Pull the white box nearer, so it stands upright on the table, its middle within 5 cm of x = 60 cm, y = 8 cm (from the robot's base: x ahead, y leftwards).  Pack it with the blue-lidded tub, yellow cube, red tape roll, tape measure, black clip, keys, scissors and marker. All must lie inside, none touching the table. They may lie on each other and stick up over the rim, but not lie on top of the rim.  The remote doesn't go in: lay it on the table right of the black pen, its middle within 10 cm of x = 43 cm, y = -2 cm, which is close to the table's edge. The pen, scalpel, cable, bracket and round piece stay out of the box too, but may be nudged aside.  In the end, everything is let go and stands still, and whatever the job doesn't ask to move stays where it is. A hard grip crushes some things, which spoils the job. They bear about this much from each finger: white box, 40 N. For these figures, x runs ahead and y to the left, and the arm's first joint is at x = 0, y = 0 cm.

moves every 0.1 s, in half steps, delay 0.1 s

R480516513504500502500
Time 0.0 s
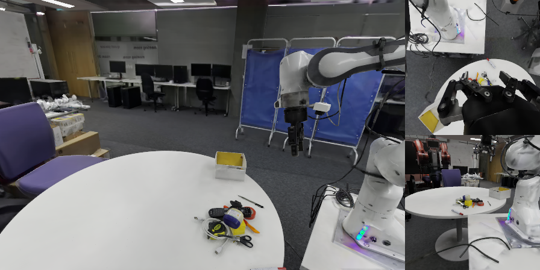C523 R589587401514595472440486421088e690506377

R461532528506502503500
R442548540508502503500
R434558550511502503500
R430560554511502503500
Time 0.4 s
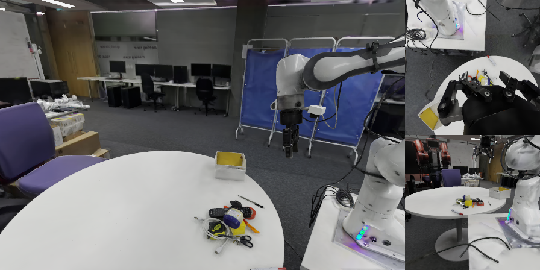C523 R583592404511596475440487421088e685505379

R428558555511502503500
R427552556511502503500
R425548558511502503500
R423546558513502502500
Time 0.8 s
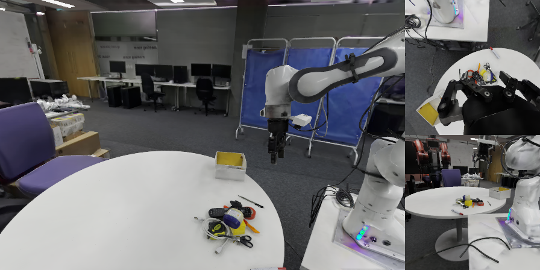C523 R574602411509598480439489421088e676503384

R420546557513504502500
R418548556511504503500
R418548556511504503500
R418548556511504503500
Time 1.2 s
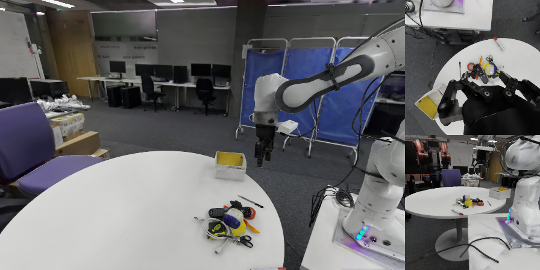C523 R565608417507599484439492421088e667502389

R418548556511506503500
R418548556511506503500
R418550556511506503500
R418550556511506503500
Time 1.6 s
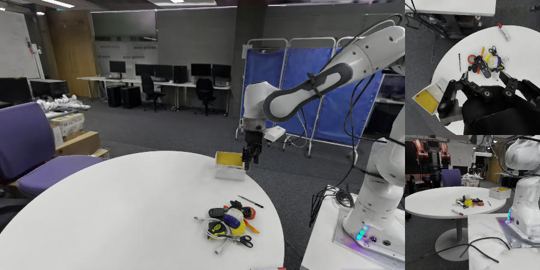C523 R555616424505599489438495421088e656503395

R417550554511506503500
R420548552510506505500
R426542546510504505500
R436534543508504503500
